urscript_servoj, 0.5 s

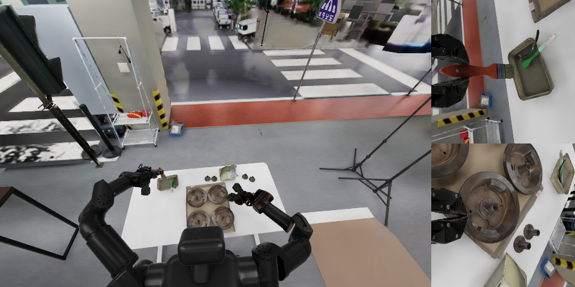R joints -42 -57 61 -98 -51 31 14, 513 -172 62, 44 54 -72, 77 -64 0, 0. L joints -130 42 -157 -85 -50 -12 -5, 657 329 242, 66 -14 -74, 18 98 -3, 22. Camera -67 -39 1278, 69 -4 -73, -5 -100 0
servoj([-0.7341, -0.9944, 1.0618, -1.7048, -0.8855, 0.5354, 0.2493]) # right
rq_move(255) # right
servoj([-2.2666, 0.7251, -2.7446, -1.4833, -0.8649, -0.2179, -0.0800]) # left
rq_move(195) # left

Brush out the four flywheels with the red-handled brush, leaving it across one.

servoj([-0.7369, -0.9941, 1.0575, -1.7066, -0.8848, 0.5277, 0.2515]) # right
servoj([-1.9751, 0.6564, -2.6870, -1.2256, -0.8855, -0.1674, 0.0094]) # left
rq_move(255) # left
